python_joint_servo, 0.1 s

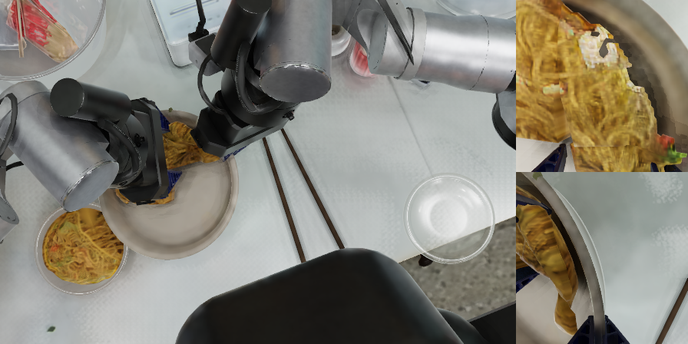R joints -65 -47 50 -103 -86 82 -36, 333 -41 128, -5 36 -93, 16 -92 -36, 7. L joints -62 45 -51 -104 74 79 -53, 364 24 108, 6 -30 -95, 97 -22 12, 53. Camera 137 -8 1063, 17 -6 -98, -36 -93 0
right.servo_j([-1.138, -0.822, 0.876, -1.796, -1.497, 1.435, -0.630])
right.gripper.move(0.007)
left.servo_j([-1.081, 0.777, -0.884, -1.816, 1.284, 1.382, -0.918])
left.gripper.move(0.053)

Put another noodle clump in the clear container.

right.gripper.move(0.000)
left.servo_j([-1.077, 0.770, -0.891, -1.811, 1.277, 1.377, -0.917])
left.gripper.move(0.052)
